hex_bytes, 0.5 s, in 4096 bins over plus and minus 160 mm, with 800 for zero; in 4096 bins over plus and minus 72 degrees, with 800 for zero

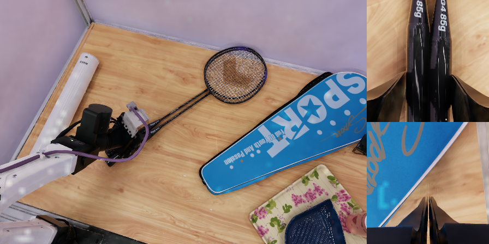R 550 715 198, 21 92 34, 84 0 -54, 0. L -153 726 230, 57 72 40, 58 -1 -81, 51. Camera 745, 0 93 37, 100 0 0

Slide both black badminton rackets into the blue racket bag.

7FF8007FB800800800FFF7217E17FD8637A77A17CA
